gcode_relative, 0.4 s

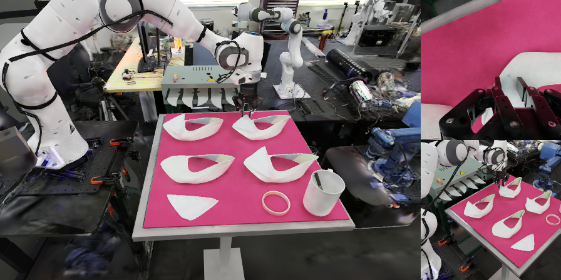R 723 197 64, 2 -4 -100, 94 -35 3, 30. Camera 531 -680 632, 2 78 -63, 100 -4 0

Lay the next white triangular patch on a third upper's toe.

G91 G1 X0.0 Y0.1 Z0.3 A0.2 B0.0 C-0.2 S0.2
